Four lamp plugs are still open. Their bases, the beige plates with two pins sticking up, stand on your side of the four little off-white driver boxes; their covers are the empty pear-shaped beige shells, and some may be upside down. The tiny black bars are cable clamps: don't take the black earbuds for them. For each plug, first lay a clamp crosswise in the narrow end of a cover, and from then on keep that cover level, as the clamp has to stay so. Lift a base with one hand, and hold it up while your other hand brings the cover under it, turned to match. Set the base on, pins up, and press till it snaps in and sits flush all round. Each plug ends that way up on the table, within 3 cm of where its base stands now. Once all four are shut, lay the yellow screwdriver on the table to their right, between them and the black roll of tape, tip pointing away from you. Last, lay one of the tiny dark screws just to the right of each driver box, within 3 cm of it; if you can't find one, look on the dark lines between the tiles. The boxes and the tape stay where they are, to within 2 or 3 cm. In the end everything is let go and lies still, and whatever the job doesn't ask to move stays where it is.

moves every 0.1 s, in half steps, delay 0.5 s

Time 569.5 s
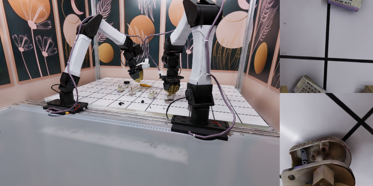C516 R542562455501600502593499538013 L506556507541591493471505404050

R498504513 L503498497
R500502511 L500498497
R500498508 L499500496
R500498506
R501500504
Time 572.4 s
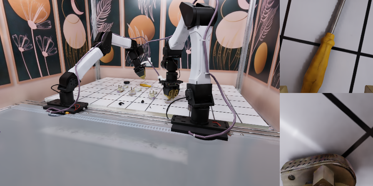C516 R543568455502600497592499539013 L513558540544590499487505401050

R503484486 L494508517
R503484486 L494508517
R502486487 L494506517
R502490493 L496504515
R500496494 L498500513
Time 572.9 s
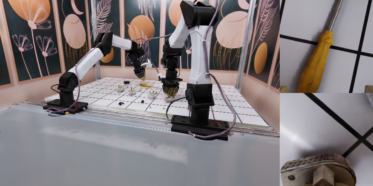C516 R542565457501600501592499539013 L513560540543590498487503401050

L501496510
L501496507
L501496504
hold
hold
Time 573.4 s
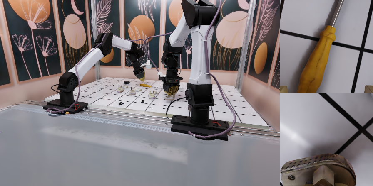C516 R542563456501600500591499540013 L512562541543590497488503401050

hold
hold
hold
R500516503 L517502506508504503500
R500530503 L532504513518508505500
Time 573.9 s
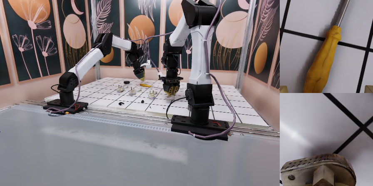C516 R542563456501600500591499541013 L512561542543590499489504401050

R500536503 L535516513520508506500
R500544503 L534532500515510510500
R499540501 L531534495510510507500
R500534503 L528528500510510504500
R500530503 L511530497506506500500
R499528501 L501536496501504499500
R500528500499500499516 L495546486496504501500
